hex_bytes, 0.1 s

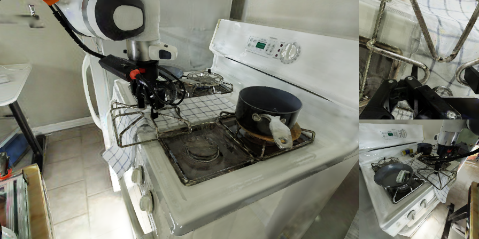R -87 301 515, 0 100 -1, -68 1 73, 69. Camera 348, 2 53 85, 100 -4 0

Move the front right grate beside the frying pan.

800800800800800800AB3
